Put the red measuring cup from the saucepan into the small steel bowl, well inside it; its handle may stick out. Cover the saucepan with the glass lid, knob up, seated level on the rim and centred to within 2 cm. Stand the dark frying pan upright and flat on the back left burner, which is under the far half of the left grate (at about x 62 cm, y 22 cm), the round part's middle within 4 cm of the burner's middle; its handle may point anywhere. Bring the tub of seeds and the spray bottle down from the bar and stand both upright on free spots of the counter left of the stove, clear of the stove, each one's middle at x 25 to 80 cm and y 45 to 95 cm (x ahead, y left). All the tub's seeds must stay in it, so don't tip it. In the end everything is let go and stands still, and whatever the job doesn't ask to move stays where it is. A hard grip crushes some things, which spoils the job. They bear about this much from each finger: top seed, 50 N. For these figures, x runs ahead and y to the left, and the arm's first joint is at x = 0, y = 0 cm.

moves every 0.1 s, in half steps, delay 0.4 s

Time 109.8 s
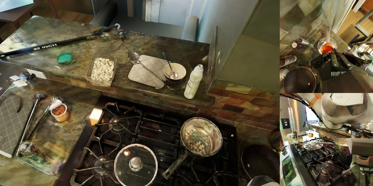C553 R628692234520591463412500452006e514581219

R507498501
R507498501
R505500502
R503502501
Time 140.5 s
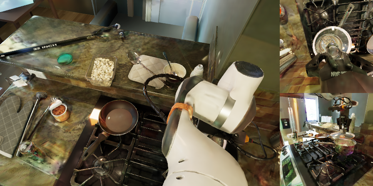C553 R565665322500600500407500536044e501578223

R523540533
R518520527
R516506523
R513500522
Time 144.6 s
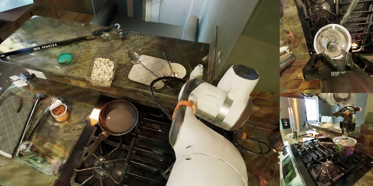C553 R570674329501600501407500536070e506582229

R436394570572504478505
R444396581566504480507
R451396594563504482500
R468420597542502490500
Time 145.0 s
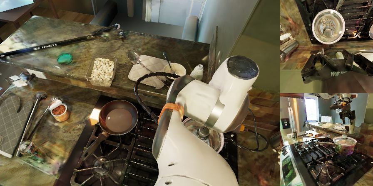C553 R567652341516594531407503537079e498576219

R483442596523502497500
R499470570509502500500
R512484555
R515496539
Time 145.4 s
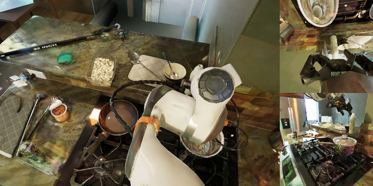C553 R559635354527575560408502539087e491573212

R513500531
R511500526
R509500522
R505500515
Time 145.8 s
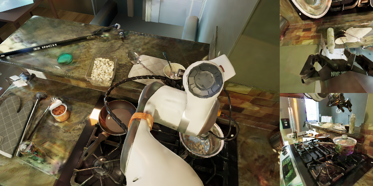C553 R556629361528571565408500540087e491574214

R504500507
hold
R499498494
R498498492
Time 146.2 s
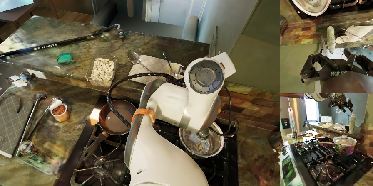C553 R558629364528570565408500540087e493574216

R498500492
R498500492
R496500493
R496498493
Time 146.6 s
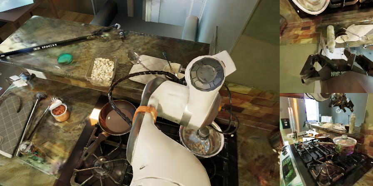C553 R558629365528570565408499540087e494575218

R497498495
R497500495
R497500495
R497502495
R498504496
R498504496
hold
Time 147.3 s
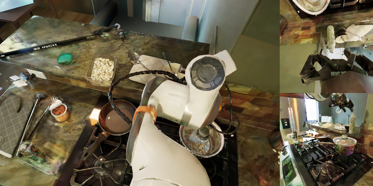C553 R558629365528571565408500540087e494575217

hold
hold
hold
hold
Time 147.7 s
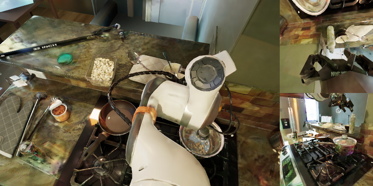C553 R558629365528571565408500540087e493575217

hold
R507518519
R512536537
R520560559
R528574580
R532576591
R534570595
R530556588
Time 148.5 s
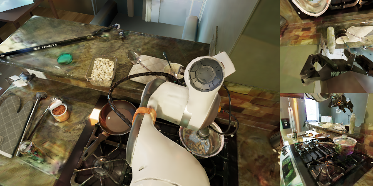C553 R558630364528571564408500540087e493575217

R527542576
R520522559
R515508544
R510498533
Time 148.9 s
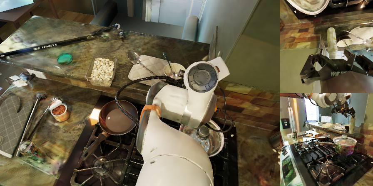C553 R561643372528572564408500540087e499579226

R507496528
R505498524504500498460
R506502521502500499460
R507504514502500499460
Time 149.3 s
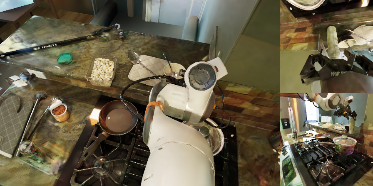C553 R563648377528572564408500540087e502582232

R506504508502500499460
R504500503502500499460
R502498499500500500460
R498498496500500500460
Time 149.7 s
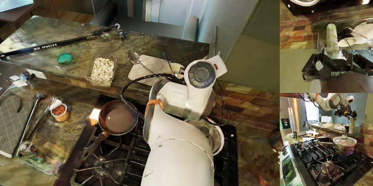C553 R564647380528571565408500540070e502583234

R498498496500500500460
R498498496500500500460
R498498496
R498498496
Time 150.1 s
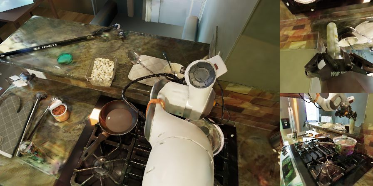C553 R564647381528570565408500540052e503584235

R498498496
R498498496
R497480495
R496462493
R496446493
R496436491
R495448489
R496464491
R495482494
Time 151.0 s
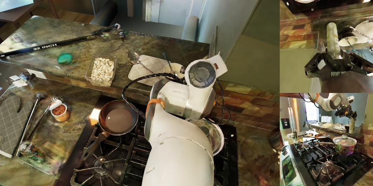C553 R564646381528570566408500540052e503584235

R496492496
R496494496
R496492496
R496492497
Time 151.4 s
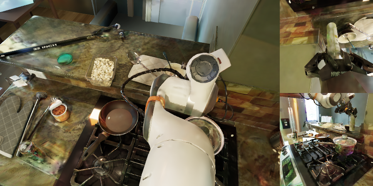C553 R564640381529569566408500540052e502583233

R496492497
R497494499
R497496499
hold
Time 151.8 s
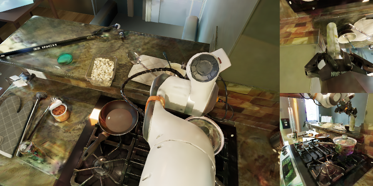C553 R564640380529570565409500540052e502583233

hold
hold
hold
hold
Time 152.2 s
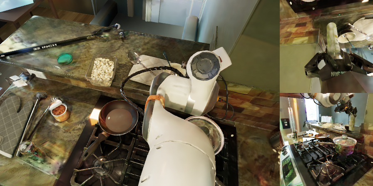C553 R564638380529570565409500540052e501582232

hold
hold
hold
hold
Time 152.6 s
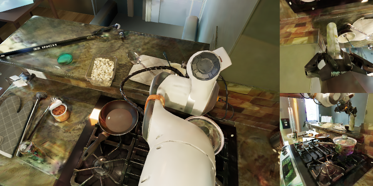C553 R564638380528570565409499540052e501582232

R482502469
R465502439
R426504405500494500490
R391502380500490500490
R358504376502484499490
R339506379501482497490
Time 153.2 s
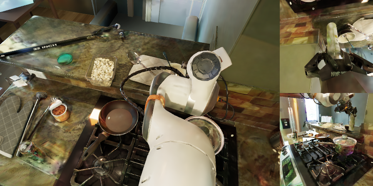C553 R563639379528571565408500540052e501582231

R329510395503480496490
R326512410503480496490
R325514435503480496490
R327514457504480498490
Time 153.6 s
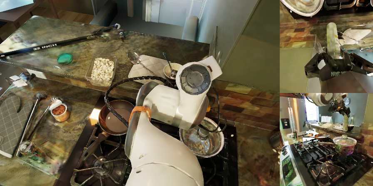C553 R549639368523571566406499534052e494576220

R330514482504480498490
R333512501507482501490
R335512519507484501490
R339512531507486501490
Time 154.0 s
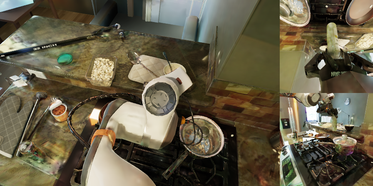C553 R521641358515572568402500522052e484572207

R339512540504486500490
R341514548504484500490
R342512559505484502490
R343510567506484504490
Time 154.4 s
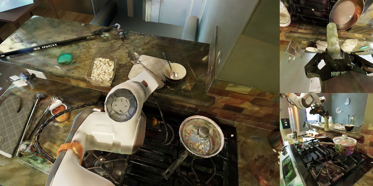C553 R494644358507572569401500510052e479571204

R343510571506484504490
R340510573507484505490
R338514574505484506490
R333518574503484505490
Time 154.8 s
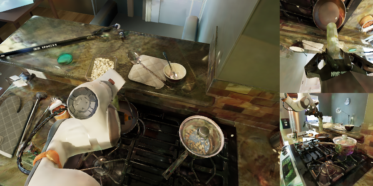C553 R468647361501573569400502500052e478572208

R335534577501482506490
R338548583503482505490
R367586591503484505490
R394618597503488505490
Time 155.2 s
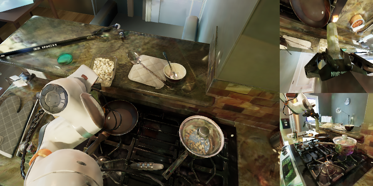C553 R447649367495571570400502491052e480574217

R432642592502490504490
R452652584502492504490
R467640563504494504490
R473624545504498504490
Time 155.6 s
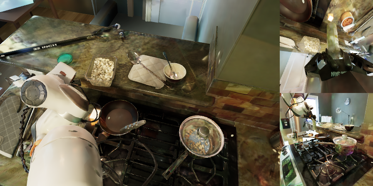C553 R423655374487571569402501481052e481580232

R476592528506498504490
R478566518506498504490
R479534512506498504490
R482514509506500504490
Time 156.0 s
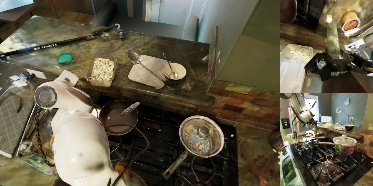C553 R416679384484573567403501477052e479593250

R484504508506500504490
R485502505505498502490
R486504503505498502523
R487506502504498503523
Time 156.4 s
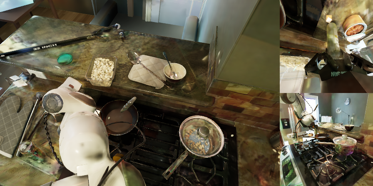C553 R415689387484572567403500476052e477599255

R489508501504498503523
R493510499501500502517
R497514499500500500508
R499512498
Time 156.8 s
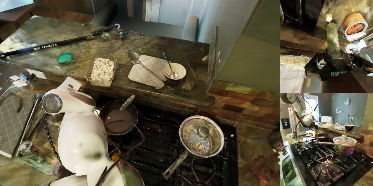C553 R414689387484571568403500476055e476599256

R500508500
hold
hold
hold
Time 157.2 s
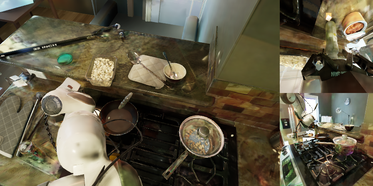C553 R413689387483570569403500476075e475599256

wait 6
R506474477
R512450456
R522416433498502501500
R533392410
R559372417487508502494
R581364429483512502494
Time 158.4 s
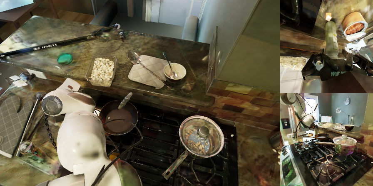C553 R413689388483570569403500476075e476599255

R604370453476516501489
R615380472471518501494
R627412499468520503488
R631434524466522508492
